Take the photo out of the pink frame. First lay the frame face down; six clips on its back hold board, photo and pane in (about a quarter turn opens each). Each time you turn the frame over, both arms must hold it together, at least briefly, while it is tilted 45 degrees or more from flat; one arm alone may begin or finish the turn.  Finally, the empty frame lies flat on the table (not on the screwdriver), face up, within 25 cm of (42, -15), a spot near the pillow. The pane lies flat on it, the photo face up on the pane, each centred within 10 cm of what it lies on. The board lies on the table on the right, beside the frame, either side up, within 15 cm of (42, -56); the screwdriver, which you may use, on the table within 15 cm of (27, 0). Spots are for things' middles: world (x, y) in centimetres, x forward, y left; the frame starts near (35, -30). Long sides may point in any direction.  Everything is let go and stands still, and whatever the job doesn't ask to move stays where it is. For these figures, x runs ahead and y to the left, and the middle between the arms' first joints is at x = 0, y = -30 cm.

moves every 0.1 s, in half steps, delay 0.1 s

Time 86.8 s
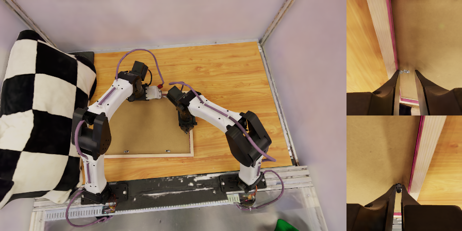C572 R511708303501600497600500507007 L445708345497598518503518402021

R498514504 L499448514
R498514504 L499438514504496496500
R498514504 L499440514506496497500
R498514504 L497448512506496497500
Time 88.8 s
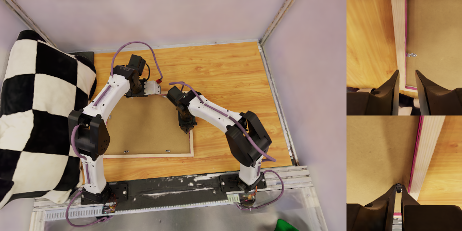C572 R511708303501600497600499506007 L444700347498598519505520402022

R498514504 L502506500
R498514504 L500506500
R498514504 L502506500
R498514504 L500506500
R497514506 L500506500
R498514504 L500506502
R498514504 L500506500
R498514504 L500506500
R498514504 L500506500
R498514504 L500506498
R498514504 L500506498
R498514504 L498506498497458492500
R498514504 L498506498498416484500
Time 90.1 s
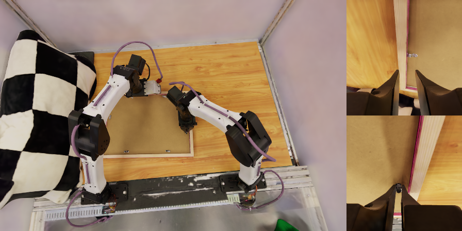C572 R511708303501600497600499506007 L444700347498598520507520402022

R498514504 L500504498499380476500
R498514504 L497508494497360470500
R497514506 L492510485493350467500
R498514504 L492510483491346467500
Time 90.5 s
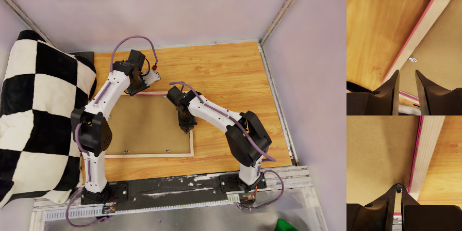C572 R511708303501600497600499506007 L445699348499598522561518423022

R498514504 L497508486492344465500
R498514504 L501510486492344465500
R498514504 L499514486493382475500
R498514504 L499518494494422483500
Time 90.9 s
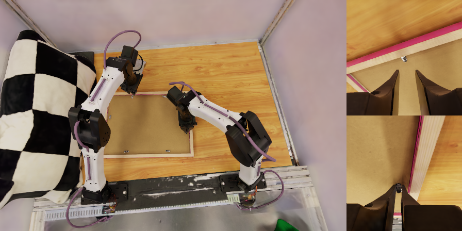C572 R511708303501600497600499506007 L444699347500598521598504480022

R498514504 L496524500495458491500
R498514504 L496530500494476495500
R498514504 L492534503494486497500
R498514504 L487538505494490499500
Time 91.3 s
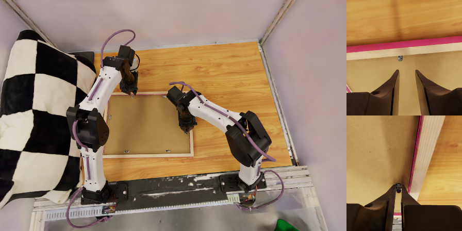C572 R511708303501600497600499506007 L445700348500598520600500497022

R498514504 L487540505496492500500
R498514504 L489540505496494502500
R498514504 L493538505
R498514504 L494540503
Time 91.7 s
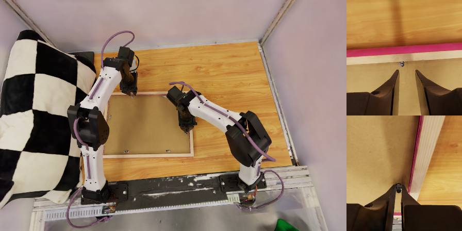C572 R511708303501600497600499506007 L444703348500598520600500499022

R498514504 L494544503
R498514504 L494544501
R498514504 L492538501498498502495
R498514504 L492532499496498502495
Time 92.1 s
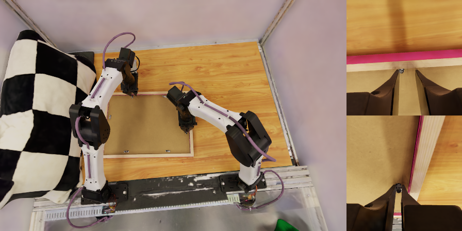C572 R511708303501600497600499506007 L444706349500598520600500500021

R498514504 L492526497
R498514504 L494522501
R498514504 L494522501
R498514504 L494522501
R498514504 L494522501498498502495
R498514504 L494522501498498502495
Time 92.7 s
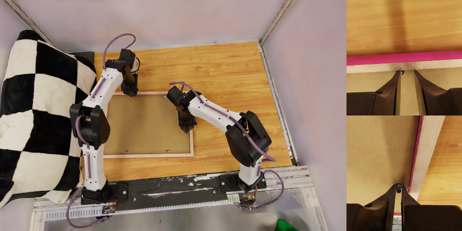C572 R511708303501600497600499506007 L444707349500598519600500500017

R498514504 L496520502
R497514506 L498520502
R498514504 L498520502
R498514504 L500520502
R498514504 L500520502498500500494
R498514504 L500520502498500500494
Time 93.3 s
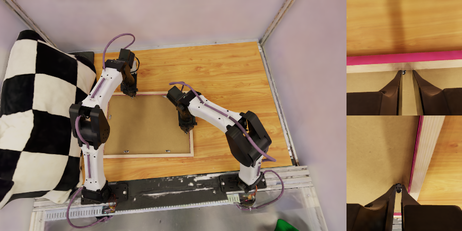C572 R511708303501600497600499506007 L443707349500598519600500500011

R498514504 L500520502
R498514504 L500518504
R498514504 L500518504
R498514504 L502518504
R498514504 L502518504500500502496
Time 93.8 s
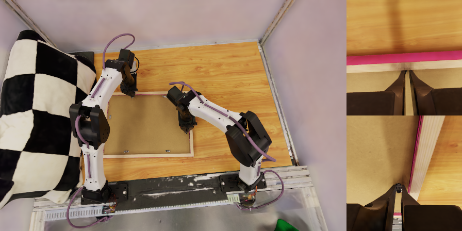C572 R511708303501600497600499506007 L443707348500598518600500500005

R497514506 L500518504
R498514504 L502518504
R498514504 L504518504
R498514504 L504518504
